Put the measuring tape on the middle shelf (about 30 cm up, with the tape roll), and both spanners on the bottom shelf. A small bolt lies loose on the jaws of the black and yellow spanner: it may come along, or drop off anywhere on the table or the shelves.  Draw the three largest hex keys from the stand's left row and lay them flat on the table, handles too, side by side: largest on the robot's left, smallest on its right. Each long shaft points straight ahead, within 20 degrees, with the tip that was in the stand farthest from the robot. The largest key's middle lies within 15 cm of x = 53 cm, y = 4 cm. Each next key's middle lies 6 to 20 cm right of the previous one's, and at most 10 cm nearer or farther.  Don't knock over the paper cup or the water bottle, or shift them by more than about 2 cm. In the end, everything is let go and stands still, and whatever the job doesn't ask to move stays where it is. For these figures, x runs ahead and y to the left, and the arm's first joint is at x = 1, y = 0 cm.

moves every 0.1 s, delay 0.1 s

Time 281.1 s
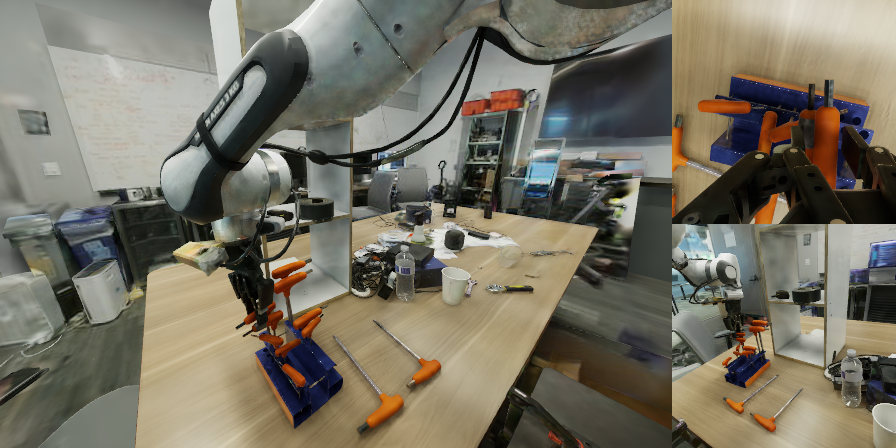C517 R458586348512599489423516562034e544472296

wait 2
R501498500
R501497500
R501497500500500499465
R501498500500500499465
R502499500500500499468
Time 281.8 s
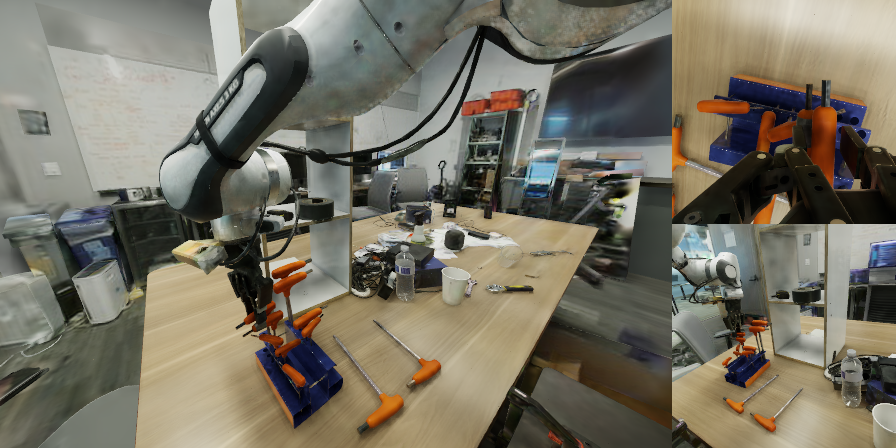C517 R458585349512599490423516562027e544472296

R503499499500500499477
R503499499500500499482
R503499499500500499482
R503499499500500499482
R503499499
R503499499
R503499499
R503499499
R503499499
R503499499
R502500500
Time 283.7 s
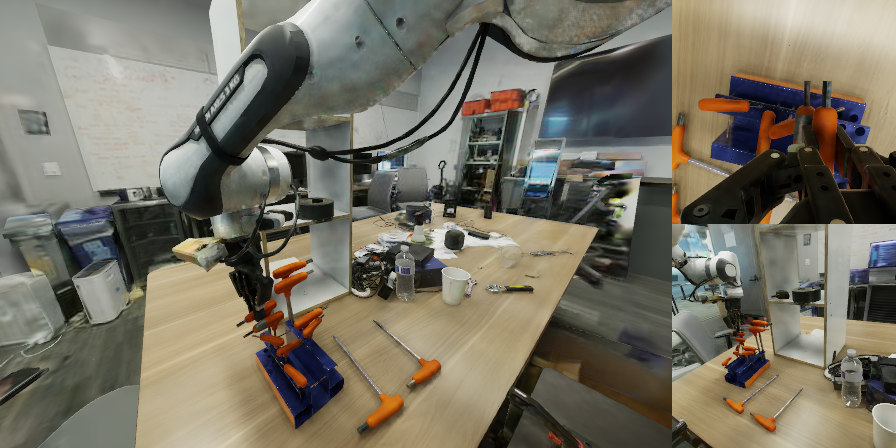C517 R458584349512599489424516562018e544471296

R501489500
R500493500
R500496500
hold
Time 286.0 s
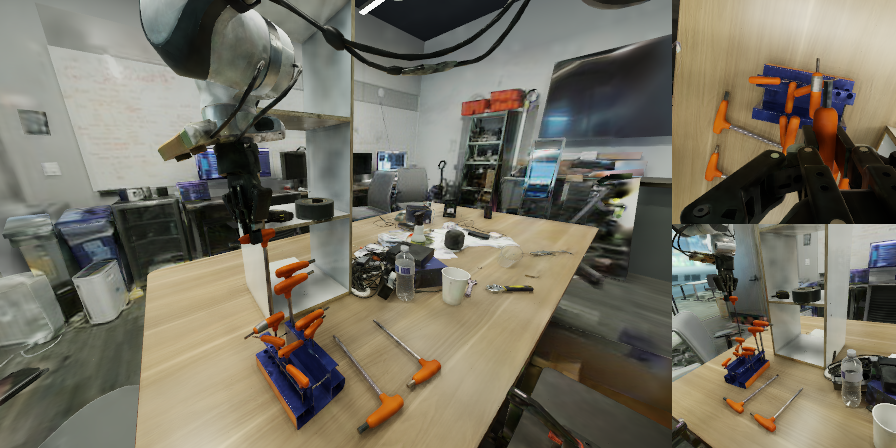C517 R461537348510599488423516562018e556461293

R522453527507505506490
R536457536510507507490
R549467542512508509490
R556477544513508511490
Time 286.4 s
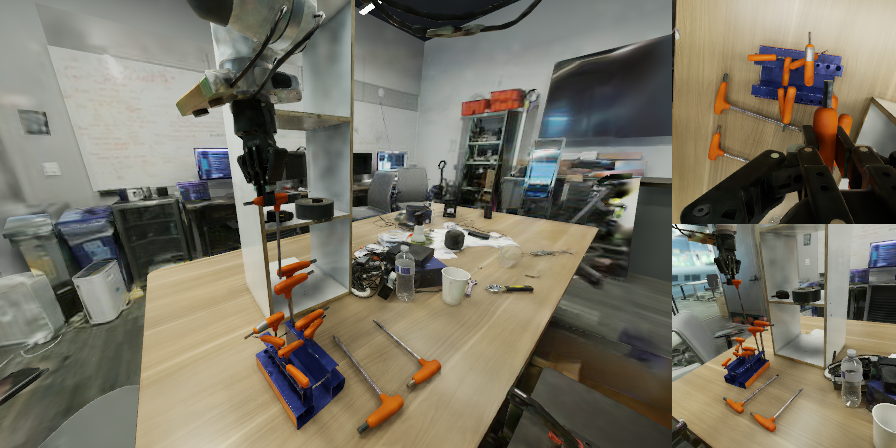C517 R469524356507600494426509566018e563456291

R560496543513508512490
R562511542513507512490
R560529539512506511490
R557540537511505511490
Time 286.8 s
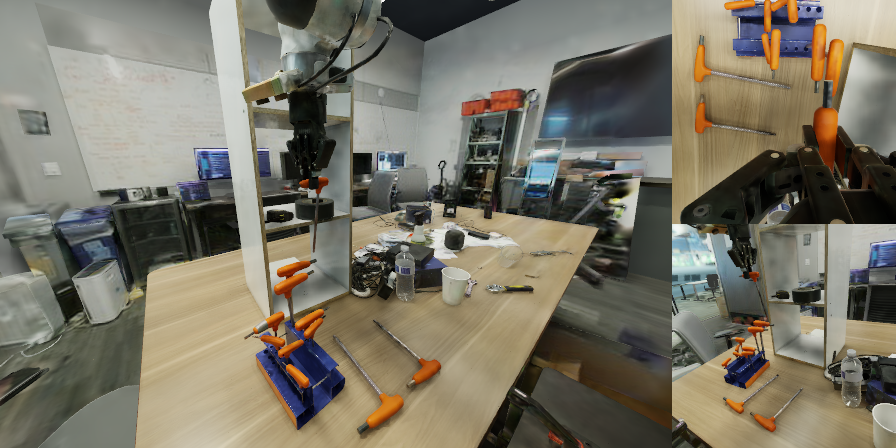C517 R491521373498600507433493574018e580449287

R552548535509503510490
R548552534509501509490
R543554533508500508490
R540554533508500508490
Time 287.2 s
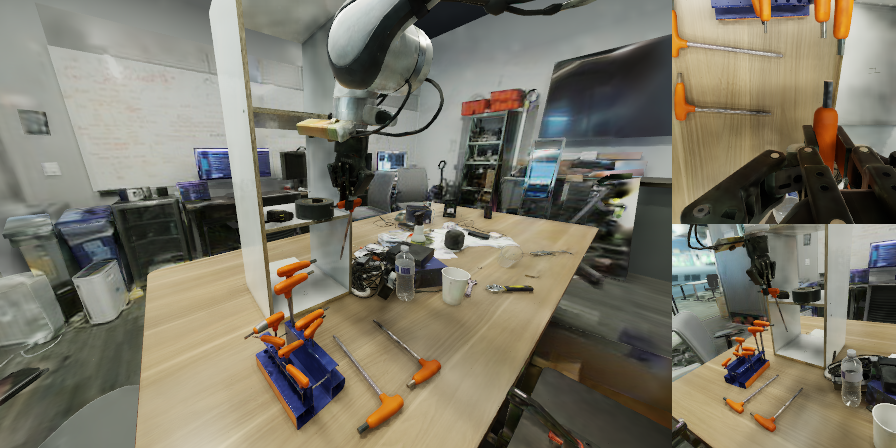C517 R507535383492599512438485577018e589447285

R537552532508500507490
R535551532508500507490
R533550533507501507490
R532550535507501507490
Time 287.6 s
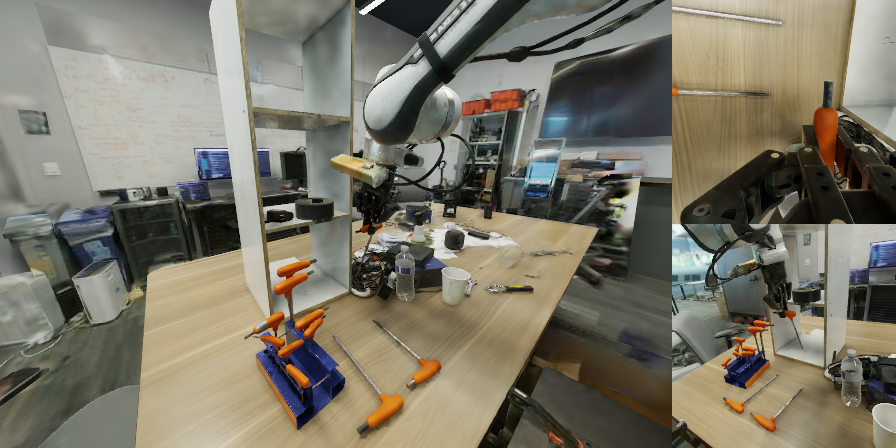C517 R522553390488598517441479578018e591447286

R531550536507501506490
R531550537507501505490
R530547533507500503490
R529545531506499502490
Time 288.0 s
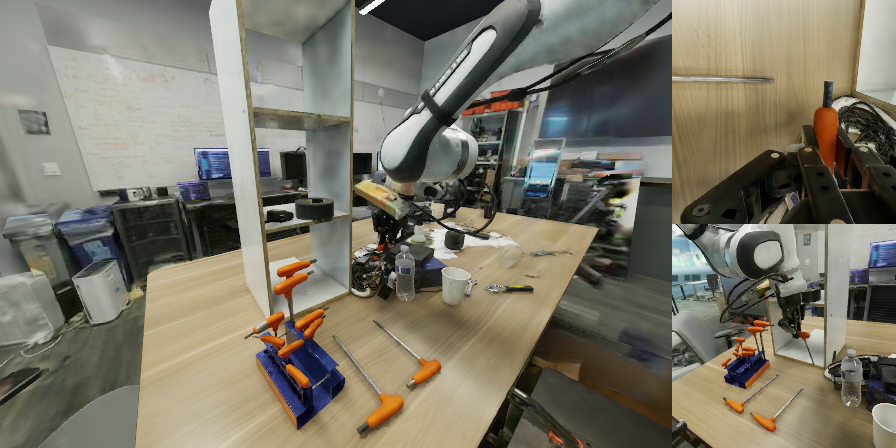C517 R534570397483596520444474579018e587449292

R529540524506499501490
R529535519506499500490
R528529509506499500490
R528523502505499500490
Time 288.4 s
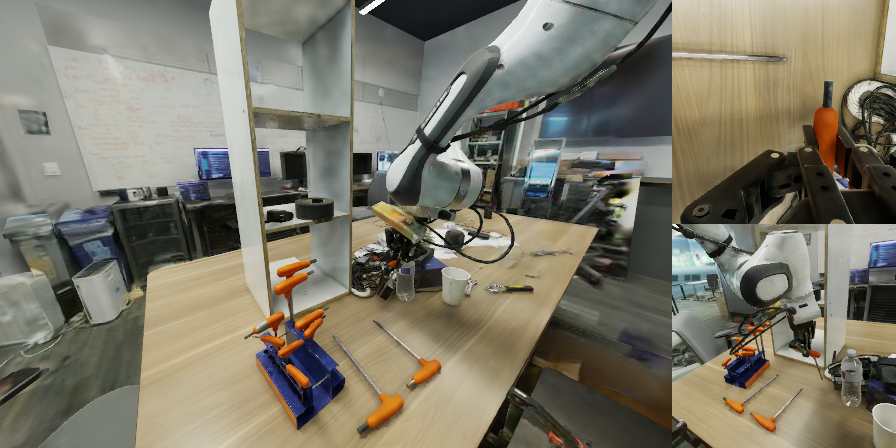C517 R544583399482596521444473578018e583451297

R528517494505499500490
R529513490505499500490
R529510486505499499490
R528508483504499499490
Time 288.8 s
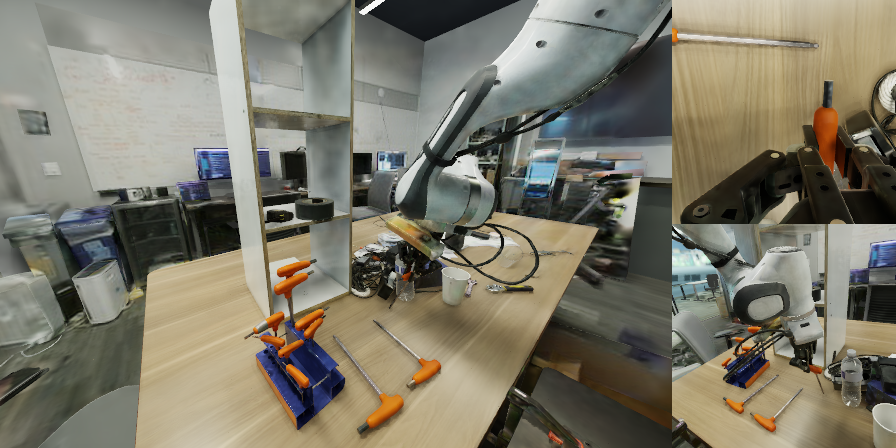C517 R552589395482596521444473578018e584451298

R529513475500499497490
R530519470497499496490
R533529465495499494490
R536538462494499492490
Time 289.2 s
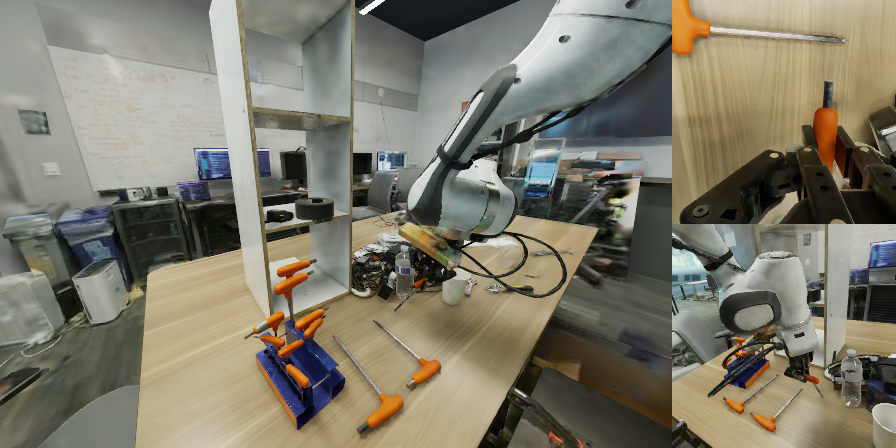C517 R558591388483597519444475579019e586450296

R538550461494499492490
R538558462494499492490
R534564470496499493490
R530568478497499493490
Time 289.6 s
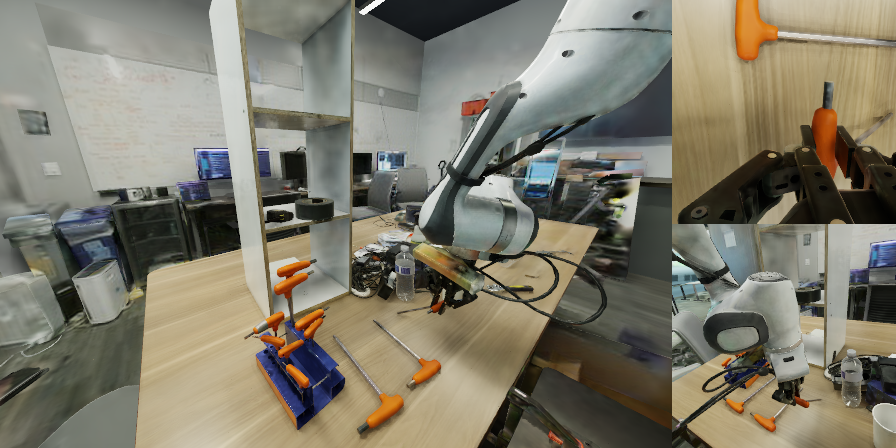C517 R567604373487599511443483580021e585452299

R525564487498499493490
R520559494498499493490
R514547503499500495490
R510538509500500496490
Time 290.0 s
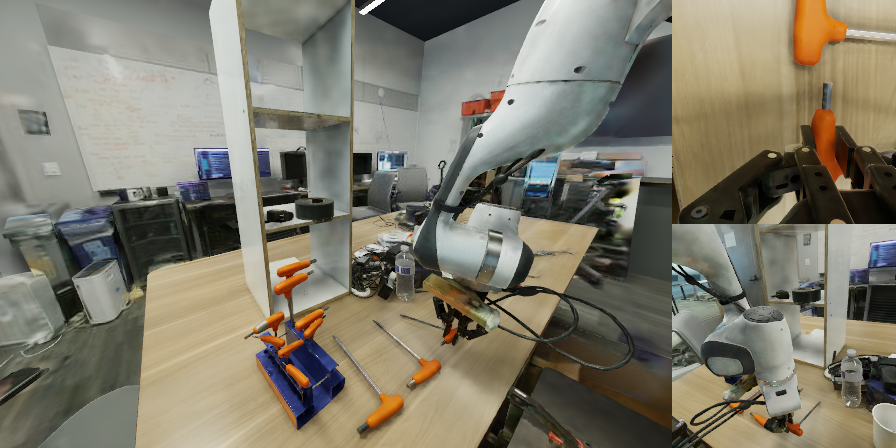C517 R571617367491599508441488580021e581456308

R508528512501500496490
R506522513502500497490
R505516513503500497490
R504512513503500497490
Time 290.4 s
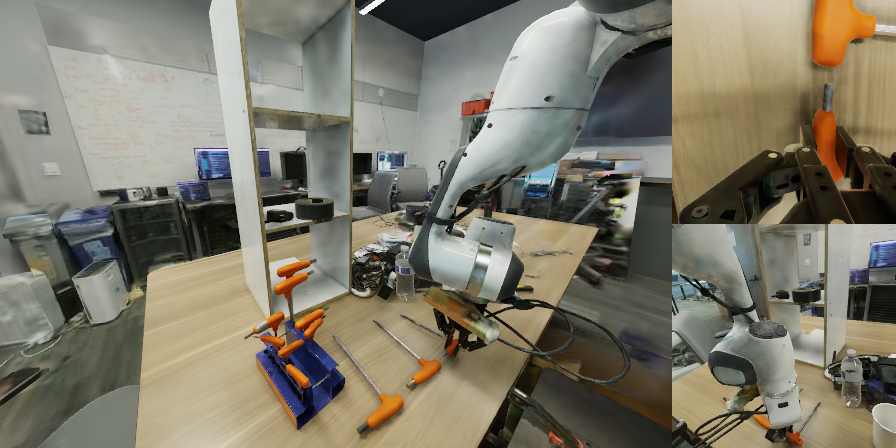C517 R572624366492599506441491580020e580461316

R505509513503500497525
R505508513503500498526
R505507513503500498526
R505507513503500497518
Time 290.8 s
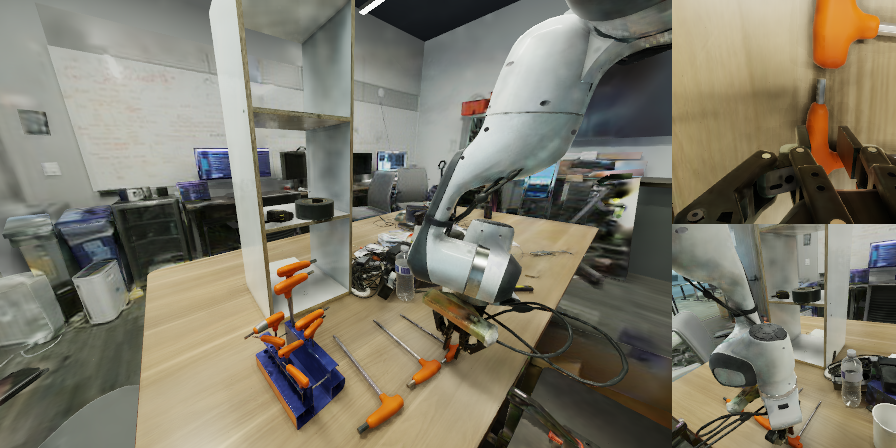C517 R573625366492599506441490580036e580462317

R504506512502500498509
R503504508
R502502504
R502500502
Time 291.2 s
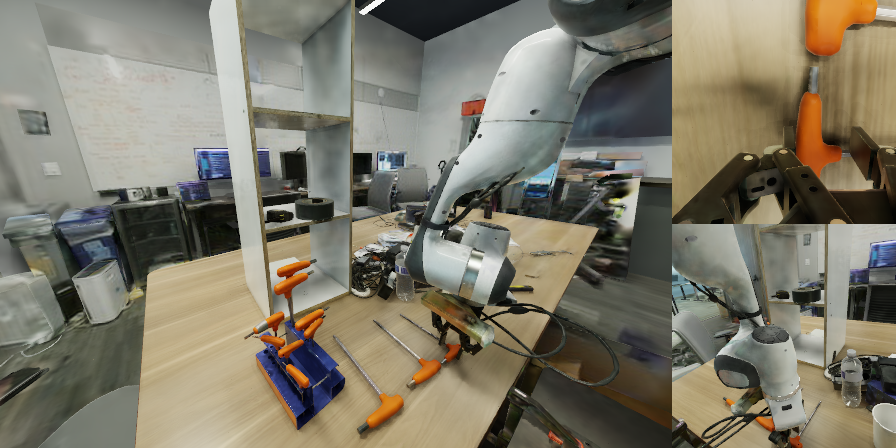C517 R573627369494600508441490580046e579464320

R501498500
R501497500
R501497499
R500497499
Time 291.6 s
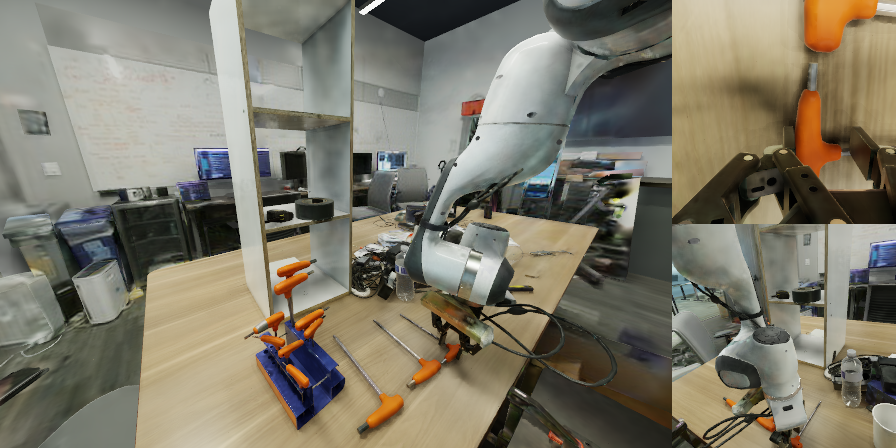C517 R574627370494600508441490580046e579464320

R499497499
R499498499
R499498499
R499498499
R499498499
R499498499
R499498498
R499498498
R499499497
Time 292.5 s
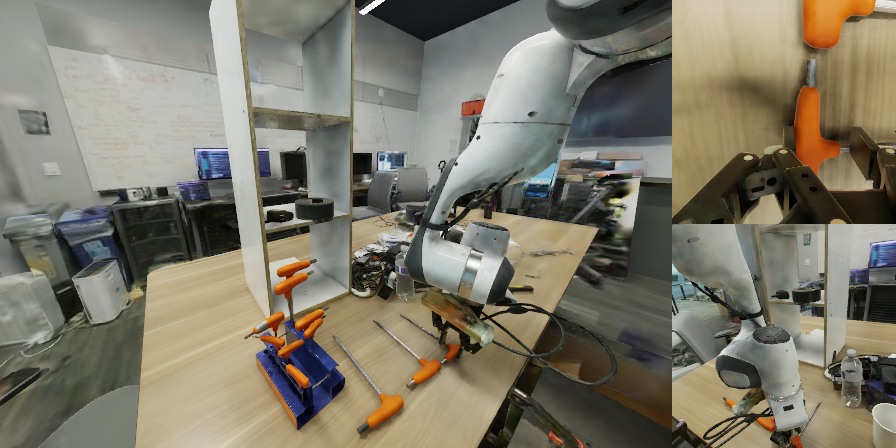C517 R574627370494599508441490580046e579464320

R499499497
R499500497
R500500497
R500500498
hold
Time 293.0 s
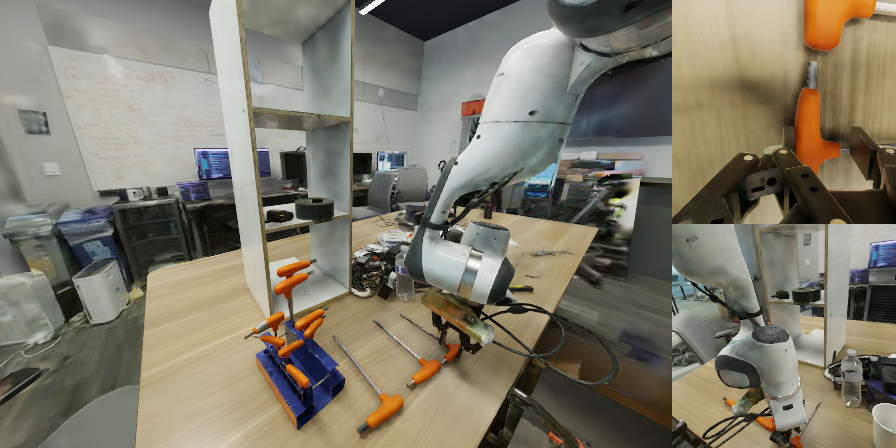C517 R574627369494599508441490580046e579464320

hold
hold
hold
hold
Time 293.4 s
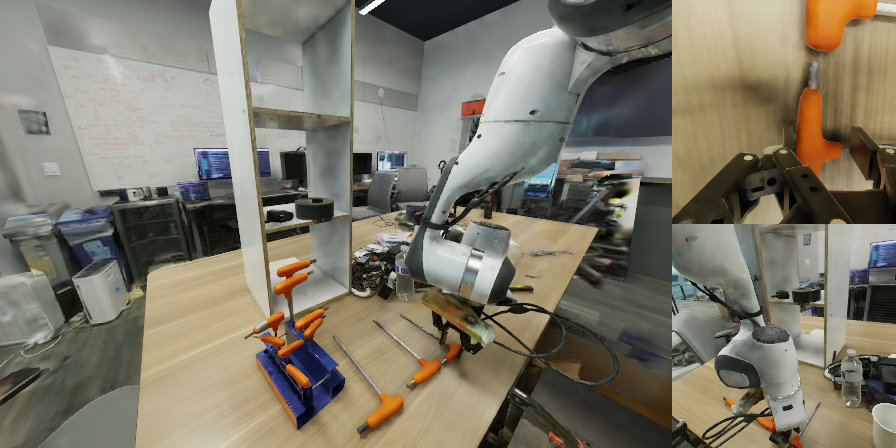C517 R574626369494599508441490580046e579463319

R500490499
R501479498
R501463497
R500451494
R499447494501494502500
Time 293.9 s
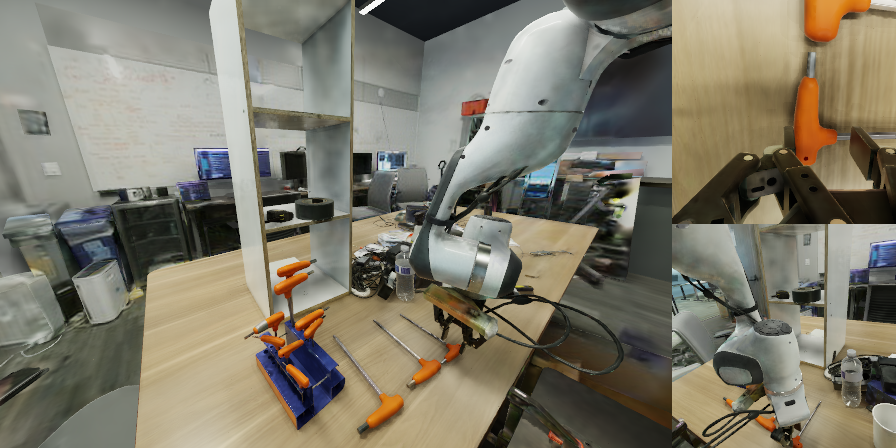C517 R575620370495600507439491579046e580459312

R498447493502487504500
R500448496503478505500
R502449501503472506500
R503450505505466507500
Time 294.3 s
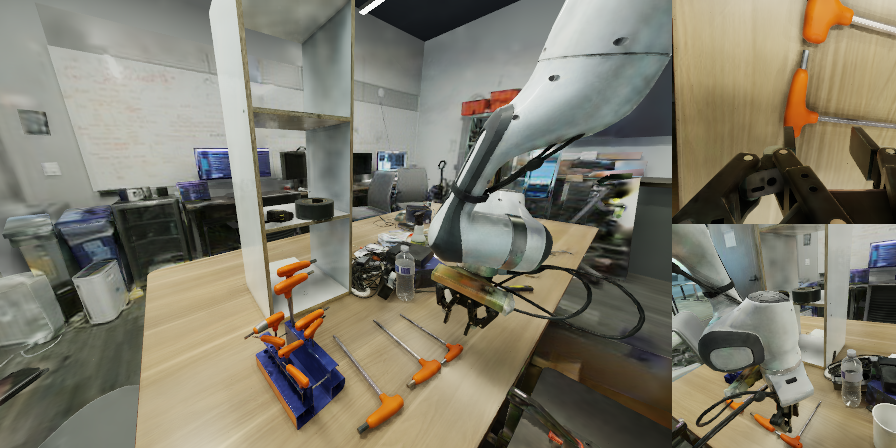C517 R575607369491599507428489568046e586451299

R503451508506463508500
R505453511509462508505
R507454513510463508505
R508456517513466508507
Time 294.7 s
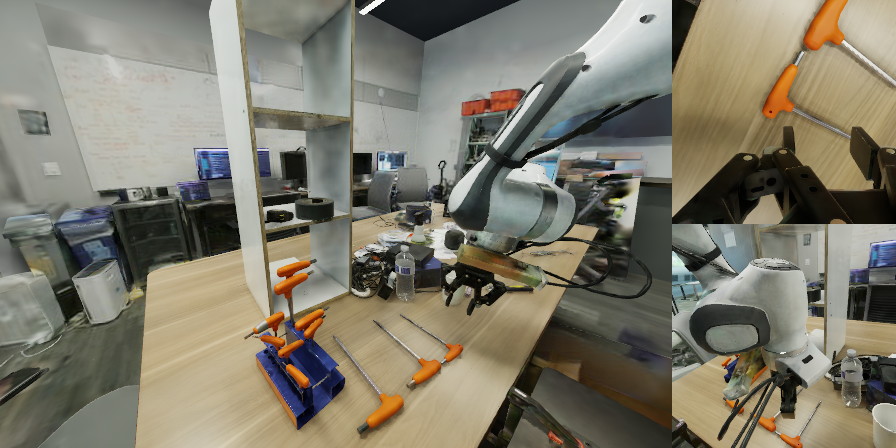C517 R574592371479598506408478533051e599447286

R508457522514468509500
R508460528516474511505
R507462534517479512500
R505468540517487514506
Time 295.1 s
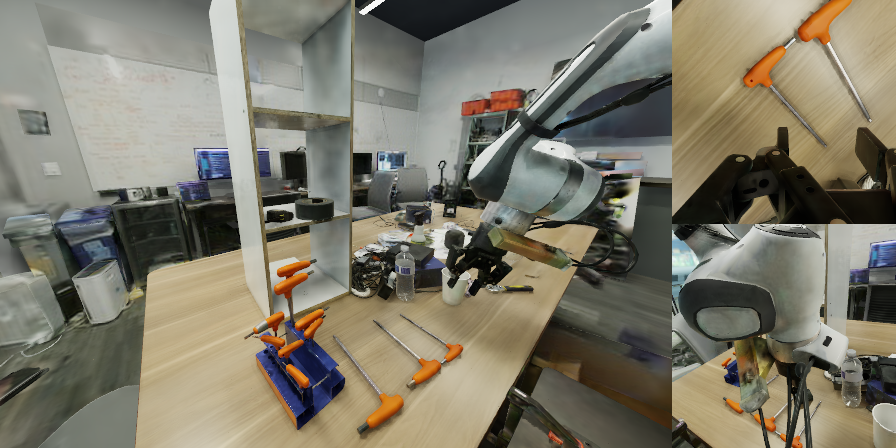C517 R576583374468594510406467504055e607446279

R504473544517492515500
R509481546517495512505
R516488547516496509500
R526497547516495505500
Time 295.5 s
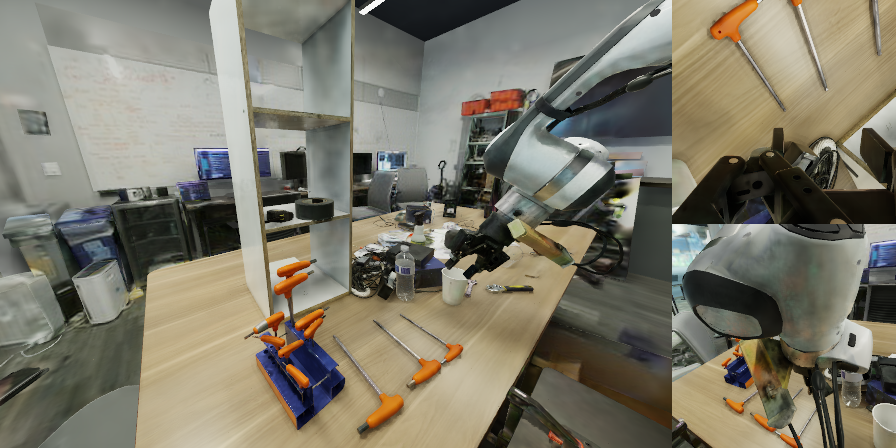C517 R576575382448583521415449488061e611447280

R534504548516493501500
R542511549517491497500
R547516550517490493500
R554521552518488490500
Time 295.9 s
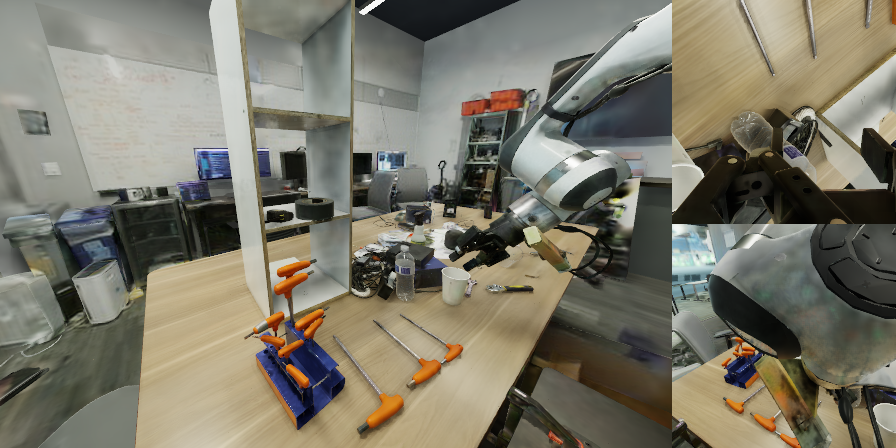C517 R582575391439574529421445473061e607448287

R559526552519486487500
R567533552520484484500
R573539551520482483500
R578545551521480481500
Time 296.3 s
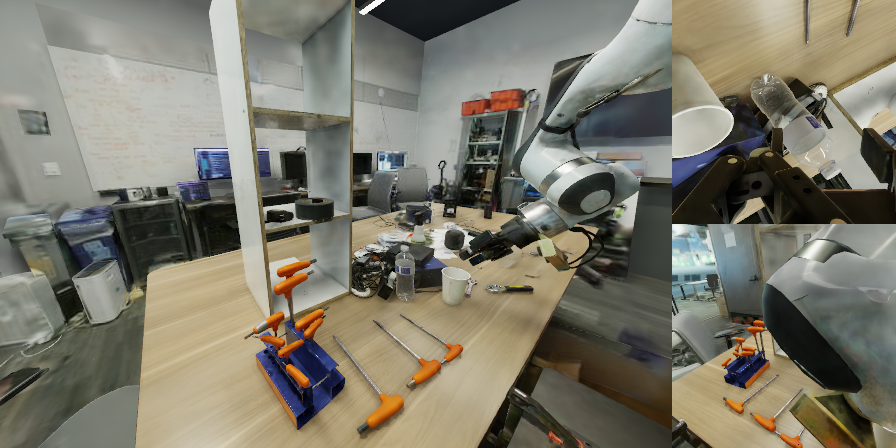C517 R594577401438570535423456454061e597451300

R580550551521479480500
R582554550520477478500
R582557549519476477500
R582556548515476475500
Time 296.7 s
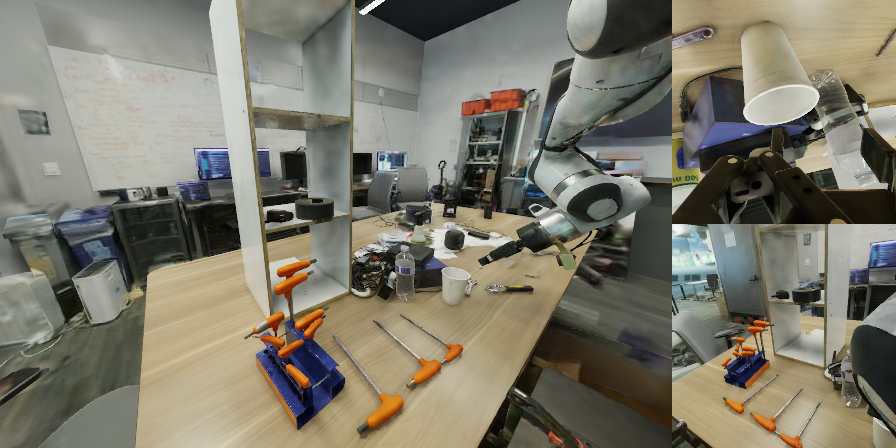C517 R615585412441571540430481431061e591461319

R582556548513475474500
R581553547508475473500
R581552545504474471500
R581550541497474469500
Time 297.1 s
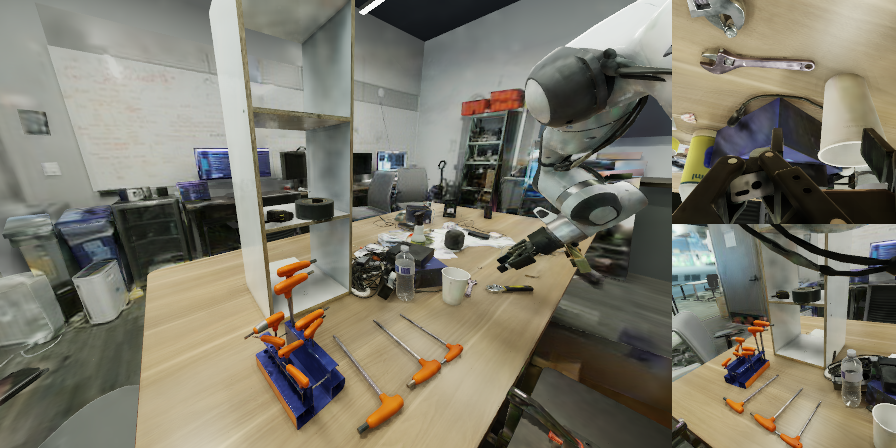C517 R640595425452579538450511414061e595477335

R581548538493474467500
R577544535488476466500
R575542532484478465500
R566537528483482467500
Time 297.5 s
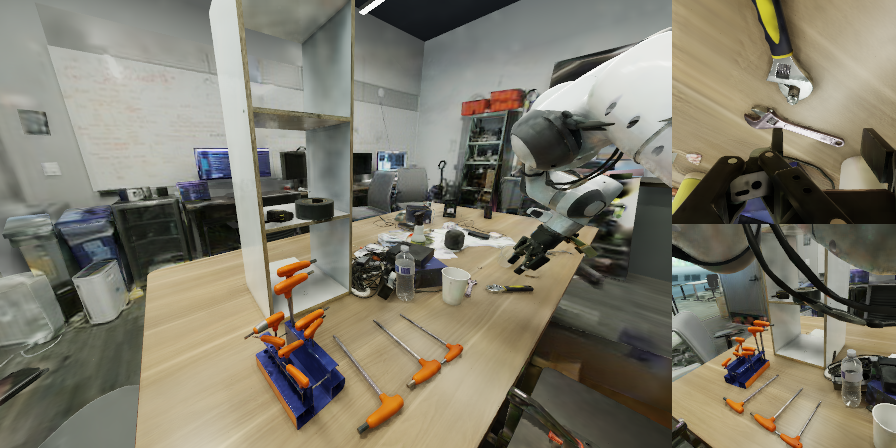C517 R657600432467592524474515405061e598489343

R559534525482487470500
R548532520485491476500
R540530516487494481500
R529528511491497488500
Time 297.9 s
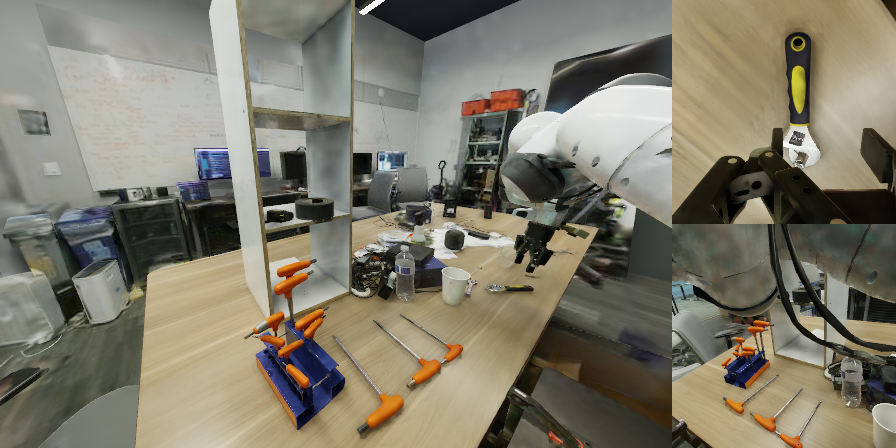C517 R671604439494600505493504400061e599502349

R521525506494499493500
R515523504497500496500
R512521502498501498500
R510519501
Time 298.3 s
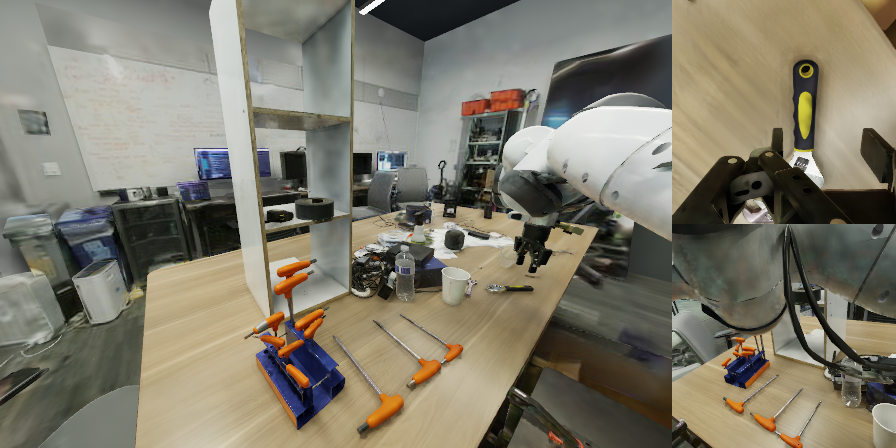C517 R674605440499600502494501400061e601507351

R509519501
R507518502
R504514504
R500507505
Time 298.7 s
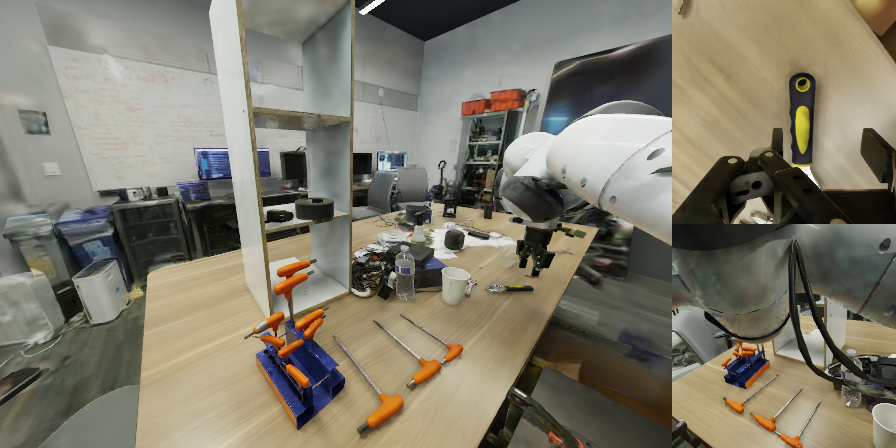C517 R677610439500600499493499400061e602510351

R498501505
R498496503
R498495502
R499497500
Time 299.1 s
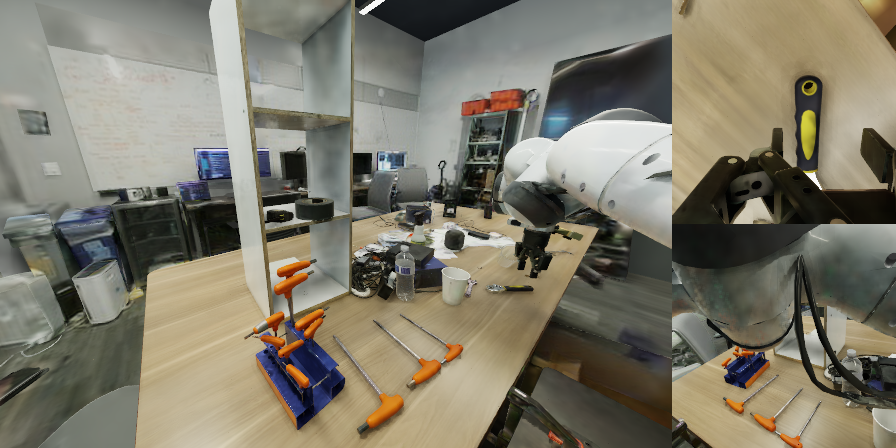C517 R676611441500600500493500400061e603511351

R499497498
R500498498
R499498498
R499498498
R498498498
R498499498
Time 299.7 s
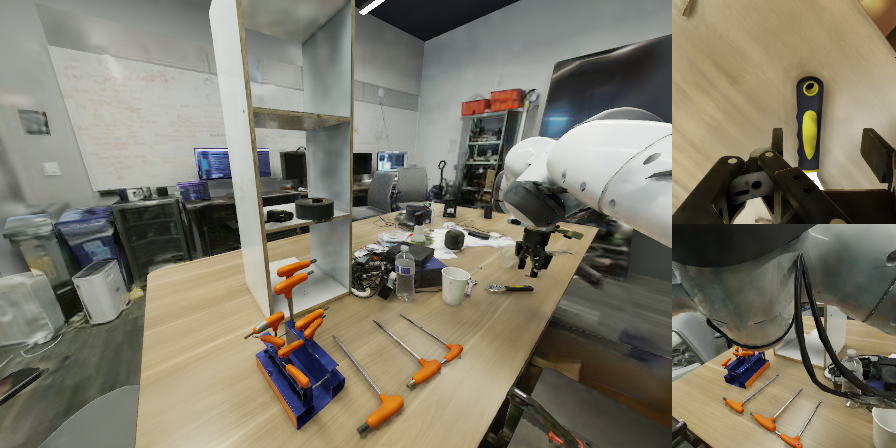C517 R677610441500600500493500400061e604511351

R498500498
R499501498
hold
hold
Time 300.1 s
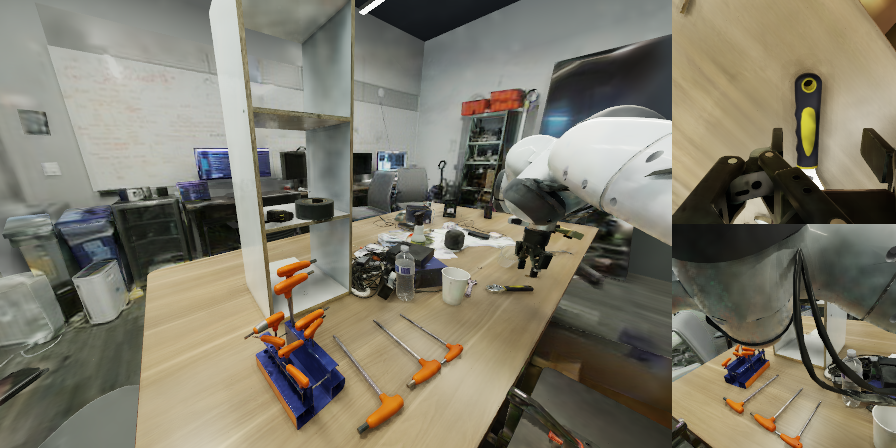C517 R676610440499600500493500400061e604510351

hold
hold
hold
hold
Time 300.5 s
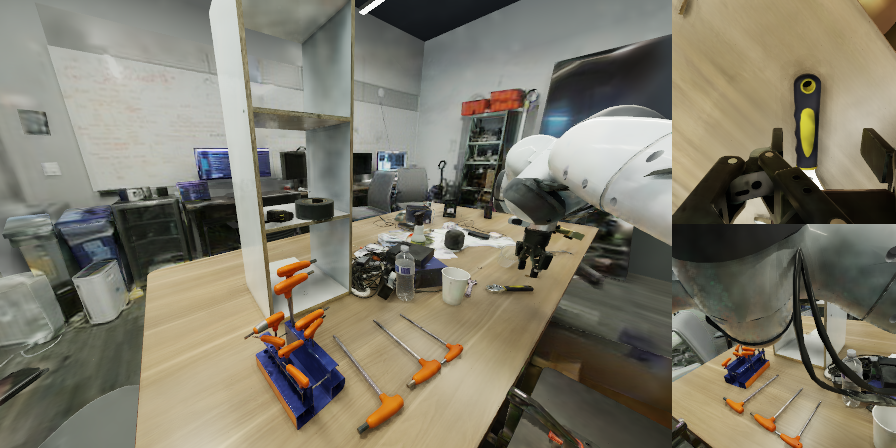C517 R676610440499600500492500400061e603510351

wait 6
R498509501499499500500
R495519502
R493530503500498499500
R494539504
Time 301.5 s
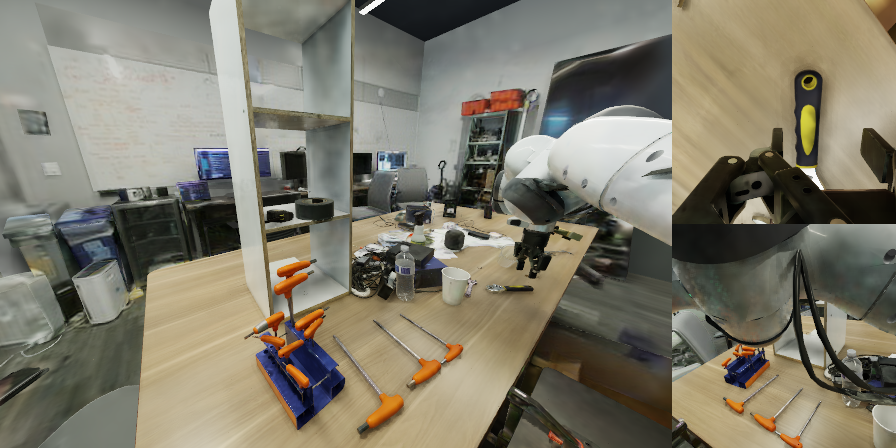C517 R674612440499600500494500400061e603511351

R498540503
R502537502
R504530502
R506524504
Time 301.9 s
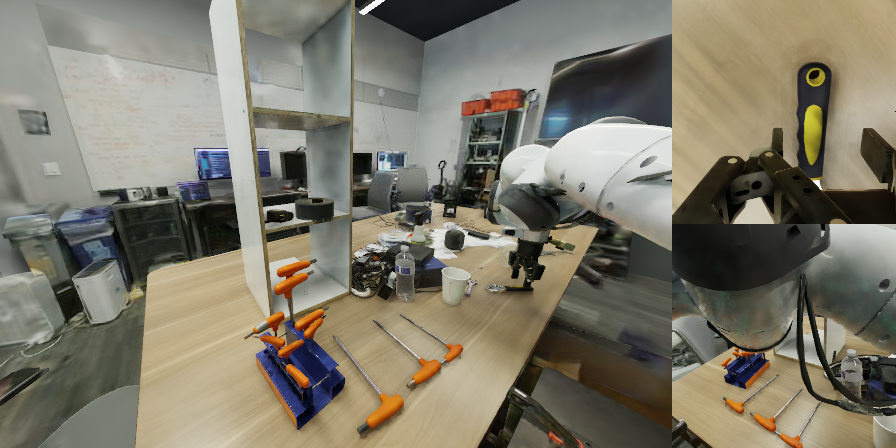C517 R672621440500600500495500400061e602514352

R506519505
R506517506
R506515507
R505514507
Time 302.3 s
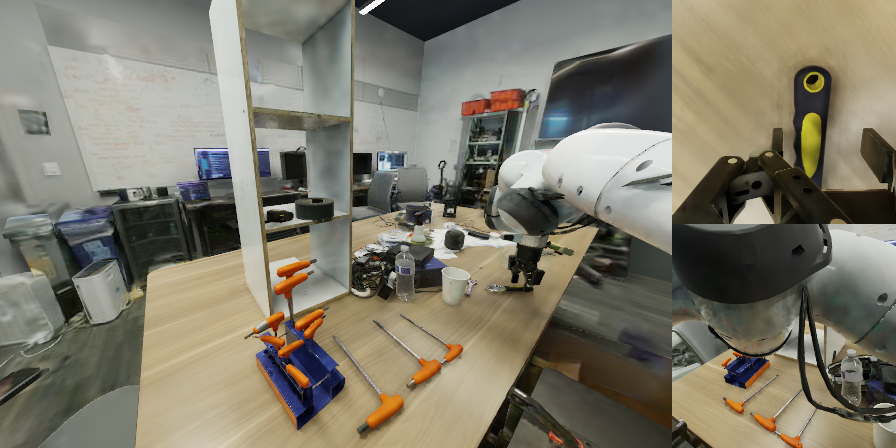C517 R673625439501600499495499400061e602516352

R505513508
R505511508
R506510508
R506509508
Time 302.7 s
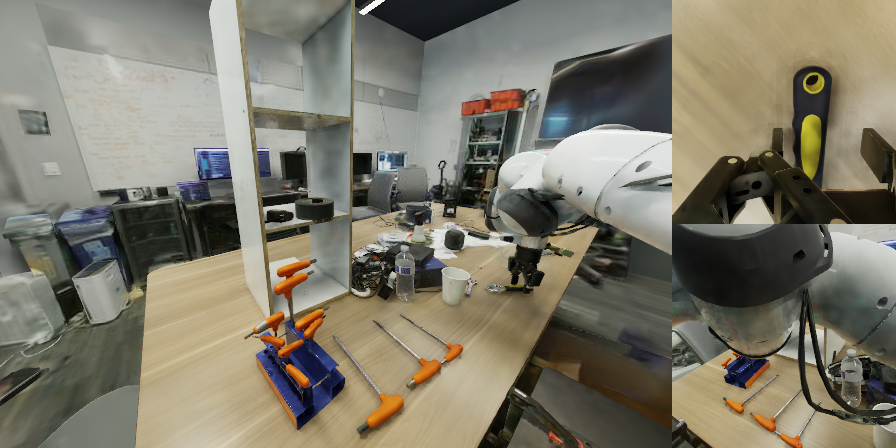C517 R672626439501600499495499400061e602517352

R506509508501501501460
R506509508501501501460
R504508508501500501460
R501505509501500501460
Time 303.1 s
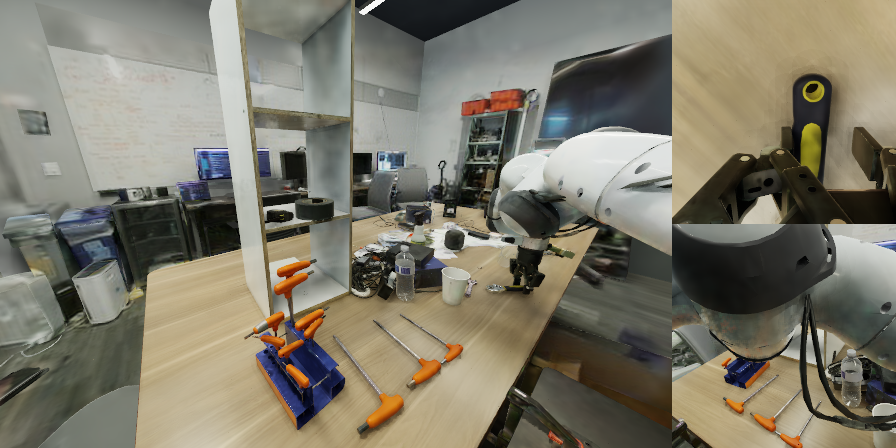C517 R674628439501600499495499400040e604518352

R498502509501500501460
R496500506500500500470
R495500502499501501473
R496500500499501501473
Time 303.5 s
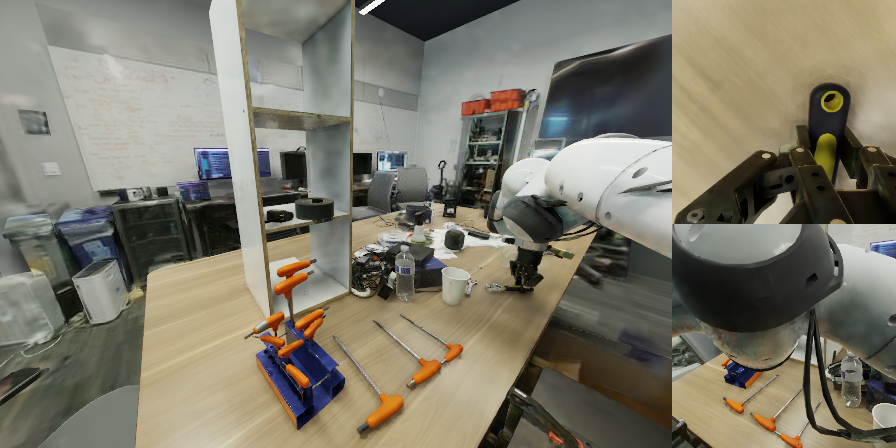C517 R675628441501600501496501400027e606520352

R497500499499501501473
R498500498
R498500498
R498500498
